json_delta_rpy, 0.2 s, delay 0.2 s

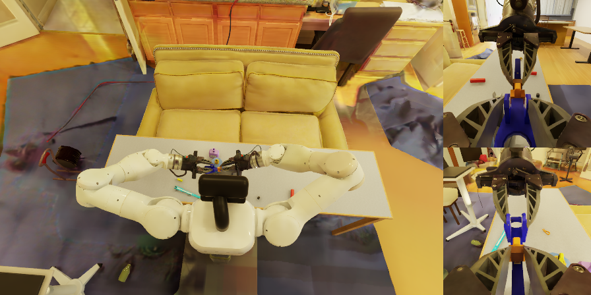R 312 11 433, -4 88 -47, 100 5 -1, 13. L 309 73 435, 5 -95 -29, -100 -5 0, 26. Camera -164 -8 1500, 49 3 -87, 6 -100 0

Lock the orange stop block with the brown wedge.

{"right": {"position": {"x": -0.2, "y": 0.5, "z": 0.9}, "rotation": {"roll": 0.3, "pitch": 0.0, "yaw": 0.1}, "grip": 0.00}, "left": {"grip": 0.00}}
